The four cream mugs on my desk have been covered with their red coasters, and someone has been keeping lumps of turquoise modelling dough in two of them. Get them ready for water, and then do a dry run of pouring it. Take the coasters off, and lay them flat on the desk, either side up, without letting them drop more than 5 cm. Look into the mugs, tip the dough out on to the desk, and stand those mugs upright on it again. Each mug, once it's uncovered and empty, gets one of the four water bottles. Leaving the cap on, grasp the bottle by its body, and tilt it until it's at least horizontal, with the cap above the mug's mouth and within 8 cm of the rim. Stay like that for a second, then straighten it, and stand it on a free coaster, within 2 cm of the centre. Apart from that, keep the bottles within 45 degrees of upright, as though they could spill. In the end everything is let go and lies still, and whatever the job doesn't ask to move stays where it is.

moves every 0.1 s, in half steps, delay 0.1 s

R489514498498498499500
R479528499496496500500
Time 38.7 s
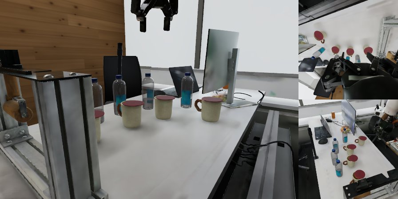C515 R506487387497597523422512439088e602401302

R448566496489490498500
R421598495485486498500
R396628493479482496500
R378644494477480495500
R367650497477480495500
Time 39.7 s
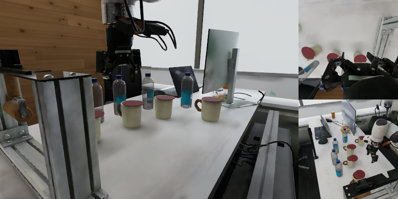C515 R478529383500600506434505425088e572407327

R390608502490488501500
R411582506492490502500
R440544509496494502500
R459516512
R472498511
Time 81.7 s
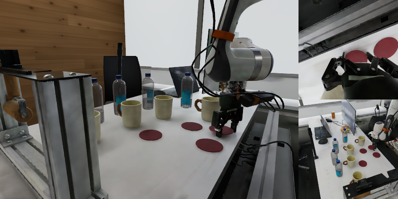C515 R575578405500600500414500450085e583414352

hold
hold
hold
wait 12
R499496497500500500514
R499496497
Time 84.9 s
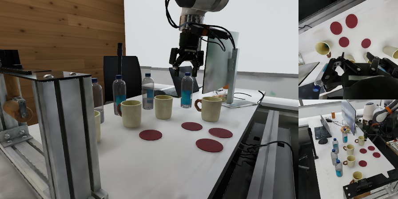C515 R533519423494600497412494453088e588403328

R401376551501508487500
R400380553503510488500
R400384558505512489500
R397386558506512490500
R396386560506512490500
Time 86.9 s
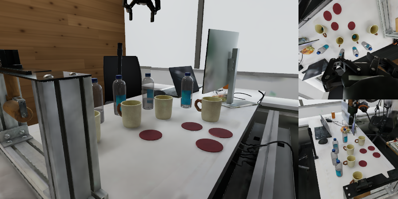C515 R494471439498600506408500462088e572411340

R504496498
R503498495
R503500495
R503500495
R503500495
R503500495
R503500495
R503500495
R503500495
R503500495
R503502495
R502502497
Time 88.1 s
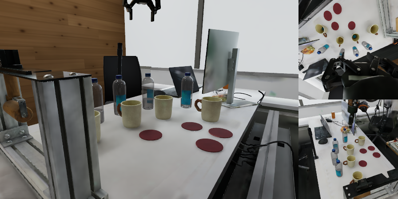C515 R495470439498600506407500462088e572411340

hold
hold
hold
hold
R496500502
R494512501503504499460
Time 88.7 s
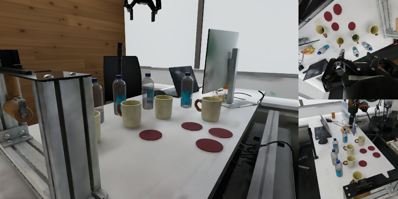C515 R495471438498600506407500462088e572411340

R493522500507508497460
R489554495514522492460
R485582493521536485468
R482620484531552481478
R479648477539562480487
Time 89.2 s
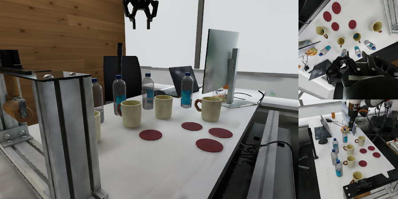C515 R493480437505599513404509475047e570411338

R481666474547566482500
R484674473552566485500
R487676473556564493500
R491676473560564498500
R492668471563562502500
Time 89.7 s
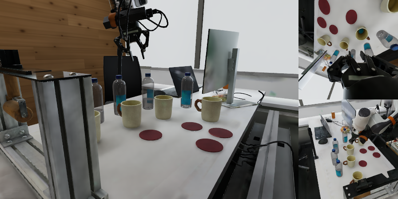C515 R490512430526589537404520520043e562413335

R492662471562562506500
R491640477557554507500
R488620485551546509500
R489584498538534507500
R490556508530524505500
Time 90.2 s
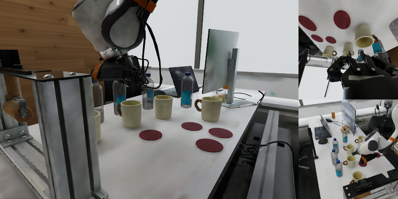C515 R491538421539575553416506553043e550420334

R490526515519516503500
R489506521515510502500
R486496522511506502500
R487494520507504500500
R487496518507504500500
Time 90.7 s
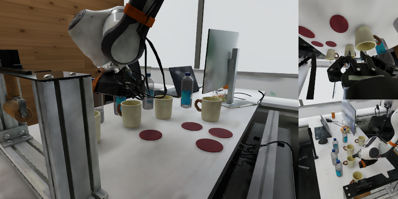C515 R491542422541573555419501558043e546424334

R488498516506504499500
R489500514506502499500
R492504509
R494504506
hold
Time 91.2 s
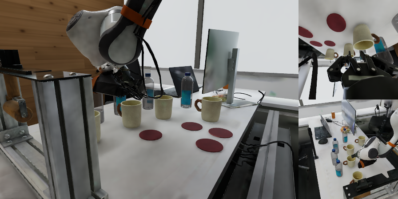C515 R490542423542571557419500559043e545425334

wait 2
R503496499
R504498498
R504498498
R502498497
R502498497
R502498497
R502498497
R504498498
R504498498
R504498498
R504498498
R504498498
R504498498
R504500498
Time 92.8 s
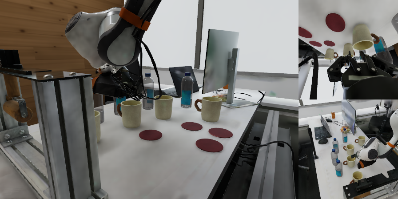C515 R489542424542571557419500559043e544426334

hold
hold
hold
hold
R500514504
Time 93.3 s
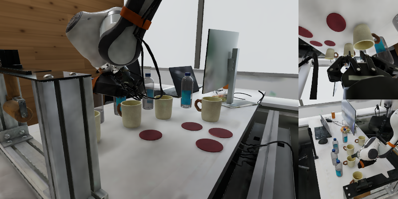C515 R490542423542571557419500559043e545425334

R502528508
R508550514
R509570520
R507578523
R504578524
R497558519
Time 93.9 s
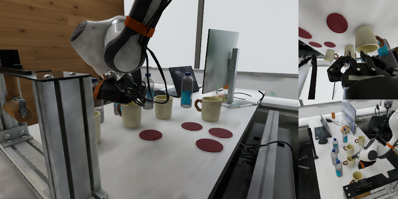C515 R493549424542571557419502558043e543427335

R492538516
R486522515
R484514514
R486512515
R490512512
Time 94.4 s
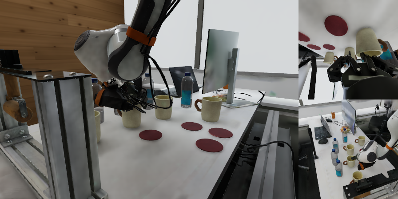C515 R493553425542571557419501559043e541430336

R493510507
R496506502
hold
hold
R500496496
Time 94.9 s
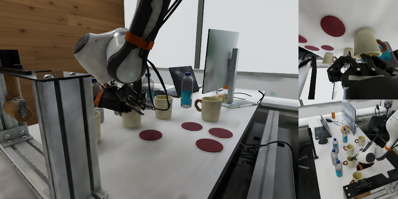C515 R492555427542571557419500559043e540431337

R502496497
R504496498
R504496498
R504496498
R504496498
R504496498
R504496498
R504496498
R504496498
R504496498
R504496498
R504498498
R505500496
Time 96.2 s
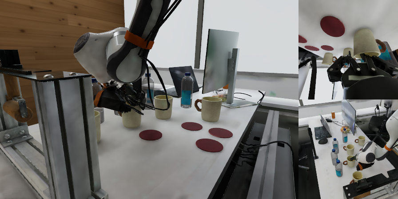C515 R491554427541571557419500559043e540431337

R505500496
R505500496
R504500498501500498460
R501500498500500500460
R500500500500500500460
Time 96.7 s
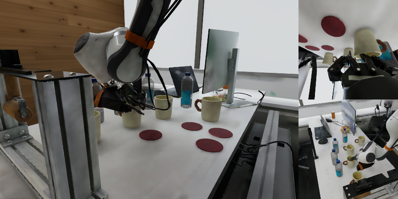C515 R492554427542571557419500559035e541431337

R500500500500500500469
R500500500500500500479
R498500499500500500488
R498500499500500500488
R498500499500500500488
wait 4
R499486497497500501490
R502470494
R511444471481504507490
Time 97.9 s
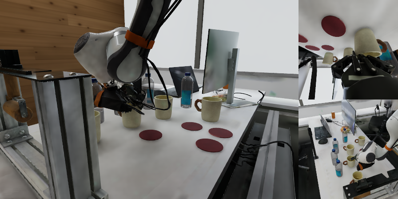C515 R492554426542571557419500559012e542429337

R520420449465508514490
R531416418446514523490
R538418399433514531490
R541438382423514536490
R542460370418514540490
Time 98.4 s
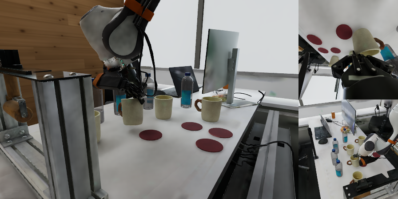C515 R495544413535589529424510564011e553420337

R535482366417514545490
R528498369416514547490
R518508374417514549490
R511512382419516550490
R503514391420516551490
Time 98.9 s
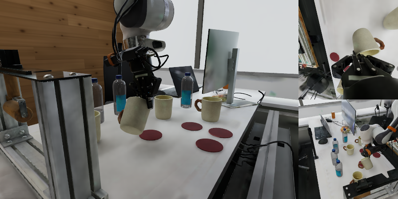C515 R502545387510596474426525562011e566412338

R496514398421518554490
R487518409422520557490
R479526421422520557490
R474532436423522558490
R471536449425524559490
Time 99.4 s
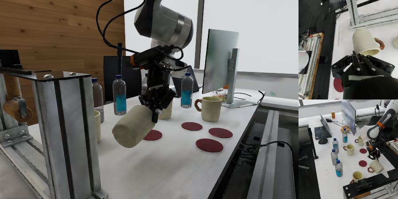C515 R504549366479570431423531555011e570416347

R471536463430526558490
R472532477434526556490
R468526494445526550490
R468520506451526547490
R468516513461522539490
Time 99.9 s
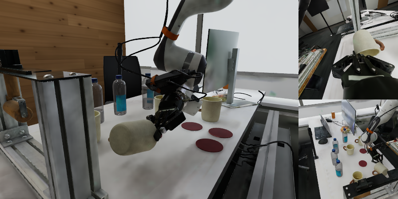C515 R504555356457533416421530553010e570428363

R470510517467520534490
R473506521474516526490
R473502523480514520490
R477500526488512516490
R478498527491510511490
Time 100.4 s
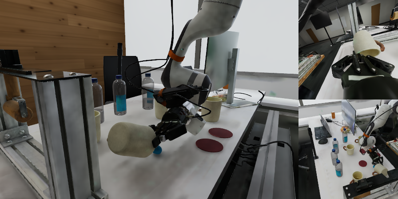C515 R502558354448512416420527554010e571439373

R481496526495508508490
R482494524496508507490
R484496525496508507490
R489498521497508505490
R493502515496506502490
